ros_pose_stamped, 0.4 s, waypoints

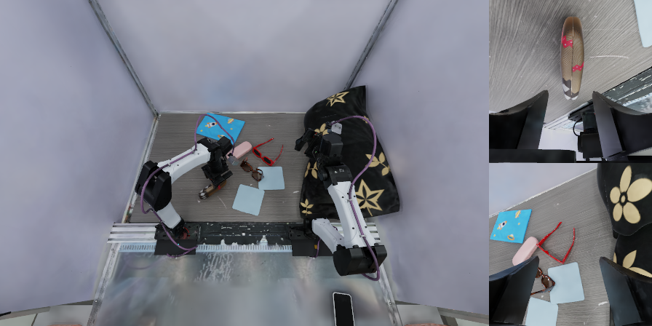R 310 -277 268, 92 0 -40, -15 -92 -35, 89. L 217 149 101, -1 0 -100, -79 -61 1, 66. Camera -179 -15 954, 50 1 -87, 0 -100 -1
right_pose: {position: {x: 0.3096, y: -0.2775, z: 0.2675}, orientation: {x: -0.822, y: 0.162, z: -0.536, w: 0.108}}
right_gripper: {position: 0.0894}
left_pose: {position: {x: 0.2171, y: 0.1493, z: 0.1013}, orientation: {x: 0.898, y: -0.440, z: -0.004, w: 0.003}}
left_gripper: {position: 0.0663}

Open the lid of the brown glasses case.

right_pose: {position: {x: 0.3096, y: -0.2774, z: 0.2676}, orientation: {x: -0.822, y: 0.162, z: -0.536, w: 0.108}}
left_pose: {position: {x: 0.2114, y: 0.1496, z: 0.0475}, orientation: {x: 0.898, y: -0.439, z: 0.001, w: 0.002}}
